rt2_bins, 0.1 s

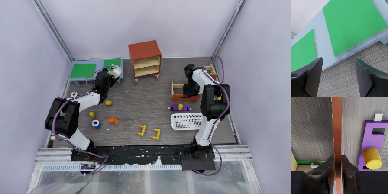R 349 -281 58, 0 -17 -98, -100 5 -1, 8. L 458 233 143, 94 0 -35, -23 -75 -62, 55. Camera -164 -24 929, 51 0 -86, -1 -100 -1

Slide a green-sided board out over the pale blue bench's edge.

0 128 128 128 128 128 128 255 133 136 128 121 132 131 97
